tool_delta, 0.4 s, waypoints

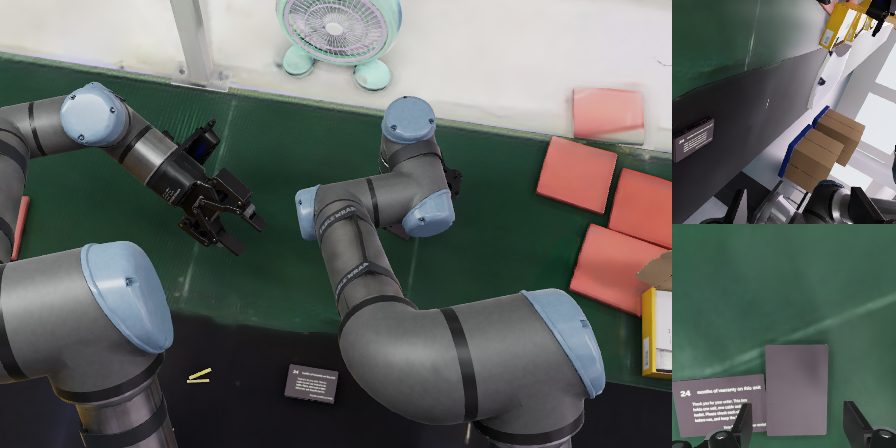R 108 1346 627, 1 100 2, -52 2 -85, 65. L -129 1165 491, 76 36 -54, 52 -84 18, 71. Camera 1393, 0 91 40, 100 0 0

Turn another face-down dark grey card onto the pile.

R504501537502500501499 L500500500500500500499
